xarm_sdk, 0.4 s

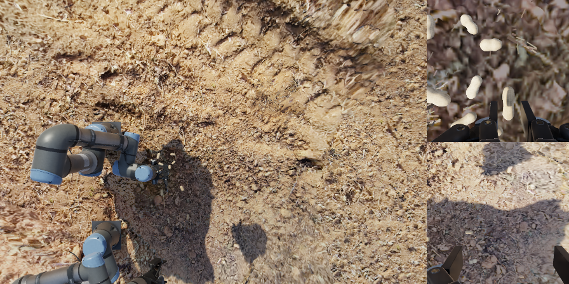R 379 -329 456, 47 3 -88, 1 -100 -2, 87. L 288 81 59, 8 -5 -100, 6 -100 5, 25. Camera 562 250 1991, 2 0 -100, 100 0 2
right.set_servo_cartesian([379.5, -329.1, 455.6, -178.4, -27.8, -0.3])
right.set_gripper_position(846)
left.set_servo_cartesian([287.6, 81.3, 59.0, 177.0, -4.2, 3.4])
left.set_gripper_position(238)

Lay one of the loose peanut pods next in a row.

left.set_servo_cartesian([287.0, 81.2, 54.2, 177.0, -4.2, 3.4])
left.set_gripper_position(236)
